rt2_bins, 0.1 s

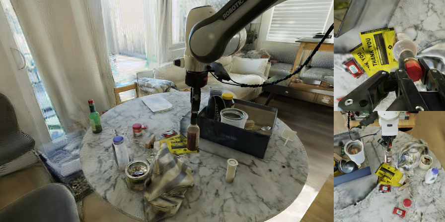R 538 70 199, 1 0 -100, -72 69 -1, 25. Camera 111 525 526, 71 -54 -46, -62 -79 -2

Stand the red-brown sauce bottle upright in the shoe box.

0 128 120 144 128 128 128 255
